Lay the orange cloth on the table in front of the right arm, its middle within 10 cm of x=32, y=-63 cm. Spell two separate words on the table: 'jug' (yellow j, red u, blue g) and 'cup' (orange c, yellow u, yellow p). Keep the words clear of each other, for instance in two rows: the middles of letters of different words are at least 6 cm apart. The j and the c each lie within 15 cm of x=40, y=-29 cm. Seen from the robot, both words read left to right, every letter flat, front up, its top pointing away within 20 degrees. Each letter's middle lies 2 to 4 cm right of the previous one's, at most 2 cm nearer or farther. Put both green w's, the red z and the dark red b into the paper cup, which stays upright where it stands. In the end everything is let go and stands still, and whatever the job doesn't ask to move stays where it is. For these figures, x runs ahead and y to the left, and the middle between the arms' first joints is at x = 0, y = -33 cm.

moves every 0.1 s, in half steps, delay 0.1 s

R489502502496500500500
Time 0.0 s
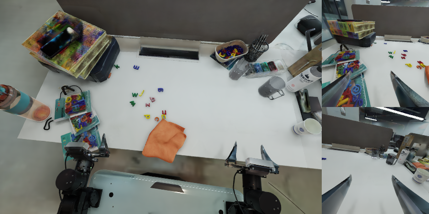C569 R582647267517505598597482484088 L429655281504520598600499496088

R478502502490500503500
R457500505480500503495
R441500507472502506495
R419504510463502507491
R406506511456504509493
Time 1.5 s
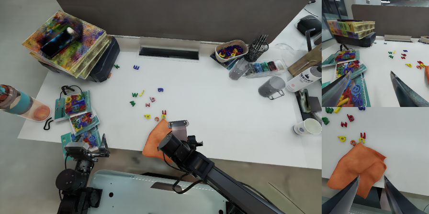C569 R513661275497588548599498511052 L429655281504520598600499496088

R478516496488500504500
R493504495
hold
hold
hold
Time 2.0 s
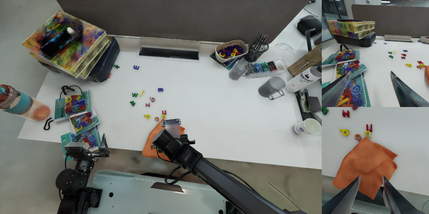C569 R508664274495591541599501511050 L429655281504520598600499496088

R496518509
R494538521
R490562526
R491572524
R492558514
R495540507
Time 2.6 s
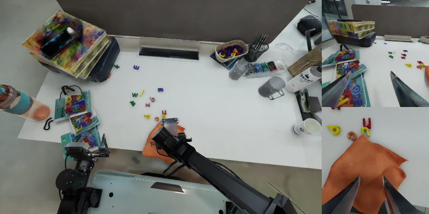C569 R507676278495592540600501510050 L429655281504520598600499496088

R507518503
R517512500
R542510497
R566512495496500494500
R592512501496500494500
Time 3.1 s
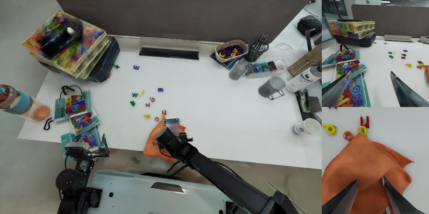C569 R510678280493590542599503511050 L429655281504520598600499496088

R603512505496498494500
R612512509496498494500
R610510510496496494500
R609510512495496496500
R609510512495494496500
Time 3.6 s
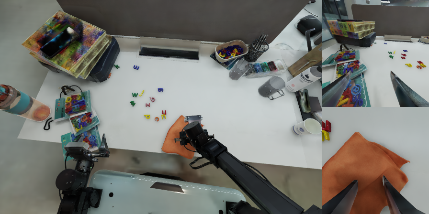C569 R534678283494590542600502509050 L429655281504520598600499496088

R609510512498494495500
R607510511498494495500
R605508512497496497500
R606508513495496496500
R605508512495494496500
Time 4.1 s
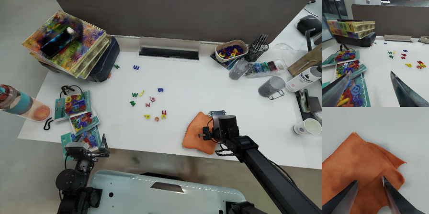C569 R560679289494590542600502509050 L429655281504520598600499496088

R605508512497494497500
R590506511497494497500
R580506509497494497500
R558506505496494499500
R542506501
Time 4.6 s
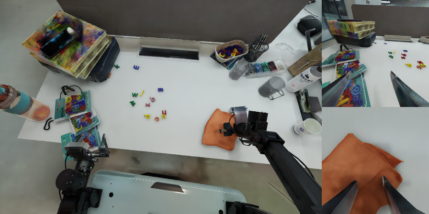C569 R583679293496590542600500509050 L429655281504520598600499496088

R520506497
R506506496
R500506496
R500506494
R500506494
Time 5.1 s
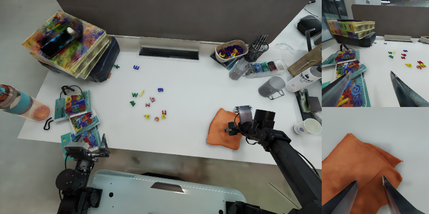C569 R587679294495591542599500511050 L429655281504520598600499496088

R500506496
R500506496
R500504496
R500504496
R500504496
R500504496
R500504496
R500502496
R500502496
R500502496
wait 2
R499482497 L507502509495500502500
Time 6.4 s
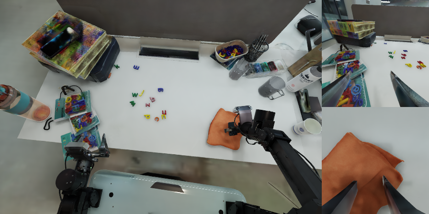C569 R587679293495591541599500511050 L429655281504520598600499496088

R499464497 L512504518490502503500
R501428503 L522496536484500507492
R501396515507500498500 L530492550482500508492
R501402515509500499500 L541494567474502511486
R500428511506500500500 L547496578467504513490
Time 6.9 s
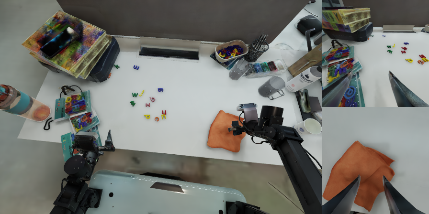C569 R587667292495592538599500511050 L435659288505538592600504493079

R500458511506500500500 L563504593456508513483
R499474513509500499500 L569516599447510516487
R501482515509500499500 L570524596442512516482
R500482517509500499500 L569528589440514516488
R502484518509500499500 L566530579442516512484
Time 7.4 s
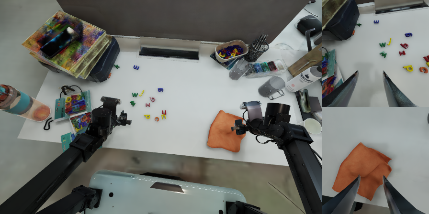C569 R587662291495593537599501511050 L453662314505575566597512479049

R502484518511502500500 L561532570444518511489
R501486515509500499500 L554532561449518510487
R500490511 L550532554451518509491
R500494506 L545534545457516507489
R499496504 L539536537459514506493
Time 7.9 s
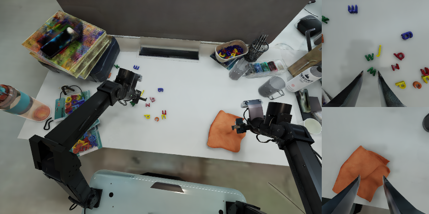C569 R587661292496592540599500511050 L466669332506593536593508464029

L532534527464512505492
L525530518469510503495
L515520506478508502500
L508512497484506502500
L500500494490504503500
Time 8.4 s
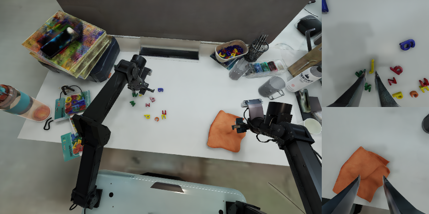C569 R587661293496591541599500511050 L473676340506599516590502456020

L497498490493502502500
L497496490
L498496493
L498496493
L498496493
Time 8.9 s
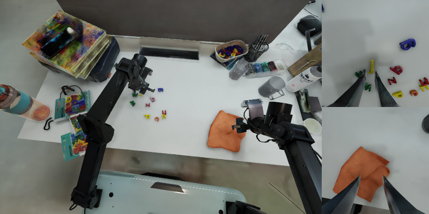C569 R587660293496591541599500511050 L473677340505599513589501455020

L500496496
L499494497
L500496500
hold
hold
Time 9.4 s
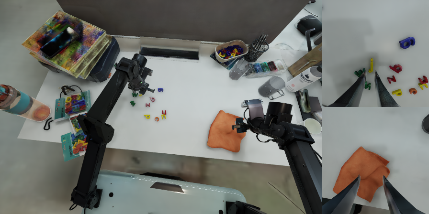C569 R587660293496591541599500511050 L473676339505599512589501455020

L498514499
L499532497501502498500
L501536503
L504530512508502497500
L502514511507500498500
L503506510
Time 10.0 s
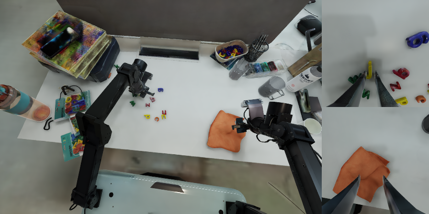C569 R587660293496591541599500511050 L473683338506599511589500454020

L500506504
L499508504
L499508504
L500506504
L499506502
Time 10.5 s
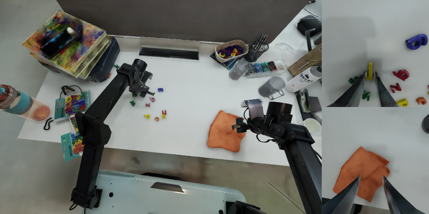C569 R587660293496591541599500511050 L473683339506599513589500454020

L499506502
L499506502
L499506502
L499506502500500500480
L499506502500500500480
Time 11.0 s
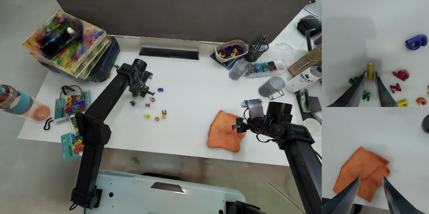C569 R587660293496591541599500511050 L473683339506599513589501454014

L503504497496502499493
L504504495
L503488493
L502472490
L500458489
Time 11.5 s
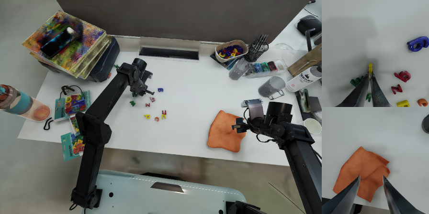C569 R587660293496591541599500511050 L473683339506599513589500454005

L498446495
L497462497
L496482494
L497490497
L498488499
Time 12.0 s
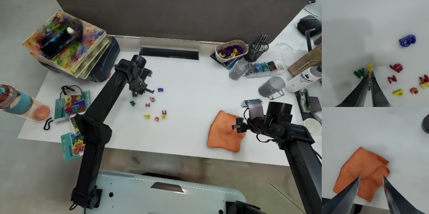C569 R587660293496591541599500511050 L473677338506599511589500454005

L498486499
L499488502
L499488502
L499490502
hold
hold
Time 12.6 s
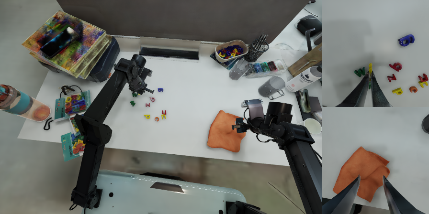C569 R587660293496591541599500511050 L473676338506599512589500454005

hold
L500496489502496501496
L500496478
L505492453503486499496
L508492430503480499496
L511492404503472497496
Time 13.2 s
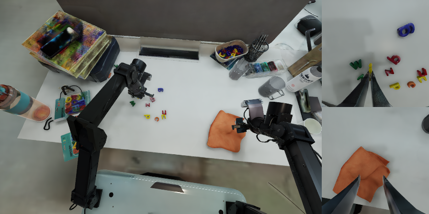C569 R587660293496591541599500511050 L473676330505599510591500457005

L513496387505466498496
L512500378503464497496
L511504378503462497496
L508522396503466497496
L506540412504468500496
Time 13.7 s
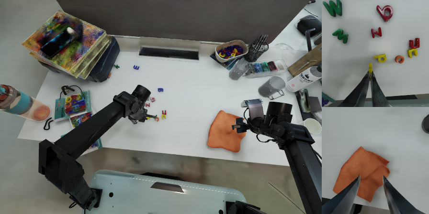C569 R587660293496591541599500511050 L475675300502599511598500479005

L504546456504480500496
L504540491504488500496
L501522509505494498514
L498512506502496501509
L499506504500498500505
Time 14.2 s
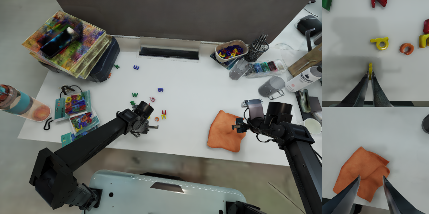C569 R587660293496591541599500511050 L476683291502599513599500489011

L497506503
L497506503
L499506502
L500506500
hold
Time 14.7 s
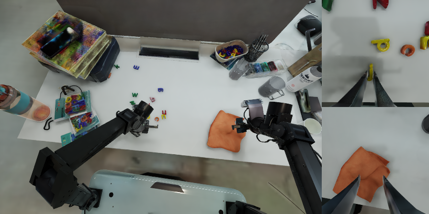C569 R587660293496591541599500511050 L476683292502599514600500490014

hold
hold
L498484499
L498468499
L523446518496494500505
L548434536494490500505
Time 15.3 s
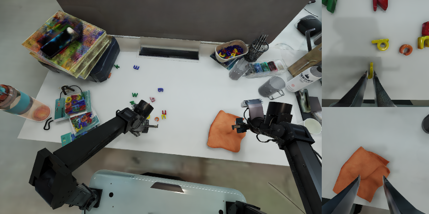C569 R587660293496591541599500511050 L476680293502599513600500491014

L572460547489486500510
L579486545482482502508
L575500544482482502510
L568500539484484502506
L555506530487486501505
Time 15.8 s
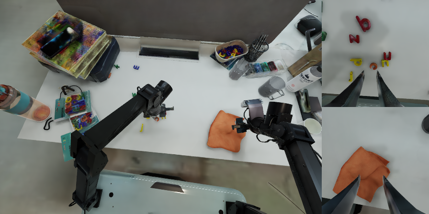C569 R587660293496591541599500511050 L495673307501600507600499503029

L545512522487488501500
L528512511490492503500
L515510501492496503500
L506502496
L500498494
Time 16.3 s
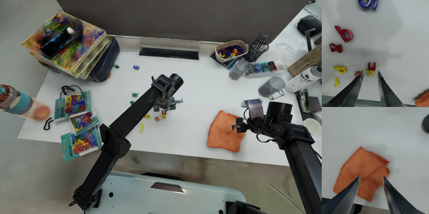C569 R587660293496591541599500511050 L504676313500600501600500510032

L498496493
L500496496
L500496496
L501494496
L501494496
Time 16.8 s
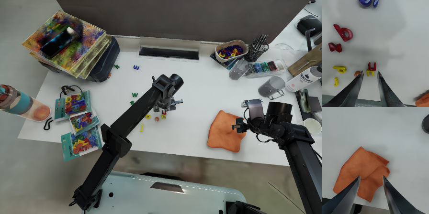C569 R587660293496591541599500511050 L503677313499600500600501510032

L501494498
L501496498
L500496500
hold
hold
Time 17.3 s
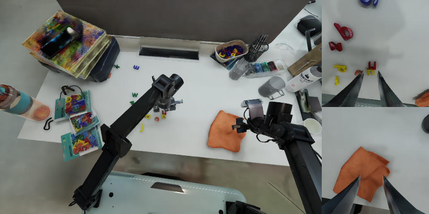C569 R587660293496591541599500511050 L504676312499600500600501510032

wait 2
L501518498500502500500
L503536497501506498500
L506544500501506498500
L508540507
L504522506
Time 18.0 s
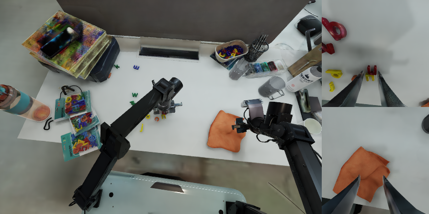C569 R587660293496591541599500511050 L503682311499600499600501508032

L503510503
L501506503503500499468
L501504503503500499468
L503504503501500498482
L501504503500500500482
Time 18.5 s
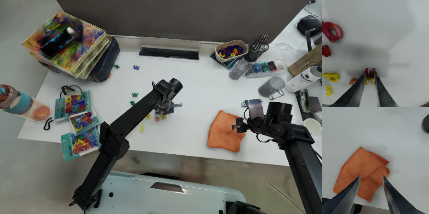C569 R587660293496591541599500511050 L504683312500600500600500508019

L500488500500500500482
L498474499
L497462497
L496462494
L494480493
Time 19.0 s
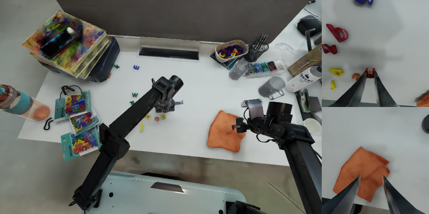C569 R587660293496591541599500511050 L505677313501600502600499508019

L494496493
L495504496
hold
hold
hold
hold
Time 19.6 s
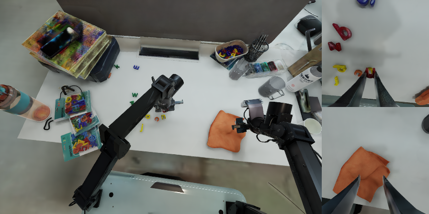C569 R587660293496591541599500511050 L504676312500600500600500508019

hold
hold
L493498495
L489496489500502500490
L473488475503506499490
L461484463503510497490
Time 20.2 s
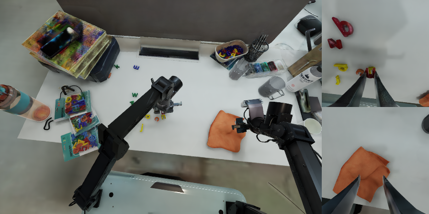C569 R587660293496591541599500511050 L501677309498600498600502507019

L443488448506514496490
L430494437506516496490
L436514443506516496490
L446536451506514496490
L473542477506510496490
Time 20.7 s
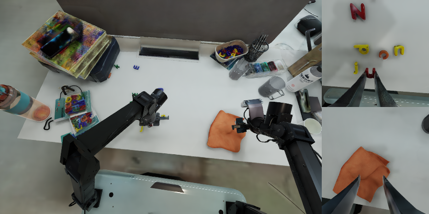C569 R587660293496591541599500511050 L485678294499600498600501497019

L496532499506504496490
L507516509506502496514
L502506505503502499509
L501502503501500498506
hold
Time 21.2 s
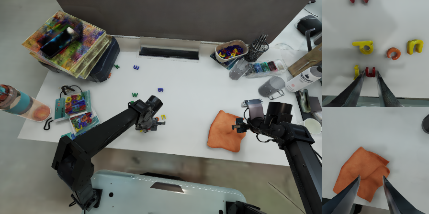C569 R587660293496591541599500511050 L483683292500600500600500494028

hold
hold
hold
hold
hold
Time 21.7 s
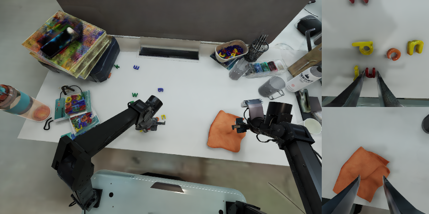C569 R587660293496591541599500511050 L483683292501600500600499494028

hold
L500480500
L500462500
L512444537510500502500
L521436573519498501500
L527460607525496503508
L528488622526496504508
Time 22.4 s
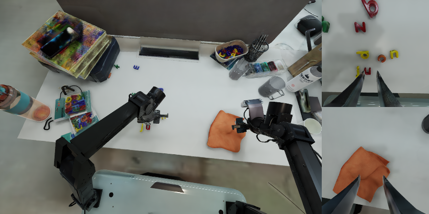C569 R587660293496591541599500511050 L488673302502600509600498495029

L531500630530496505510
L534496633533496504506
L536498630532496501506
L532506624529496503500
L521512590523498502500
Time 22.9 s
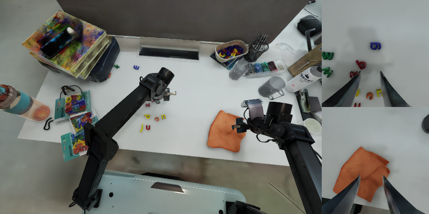C569 R587660293496591541599500511050 L497673334502595532600499498042

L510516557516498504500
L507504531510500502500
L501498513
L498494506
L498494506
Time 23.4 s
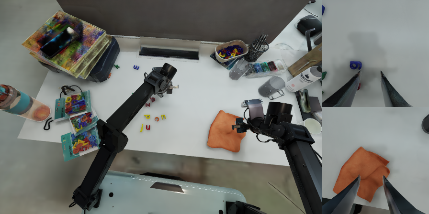C569 R587660293496591541599500511050 L500676343501592539600500498043

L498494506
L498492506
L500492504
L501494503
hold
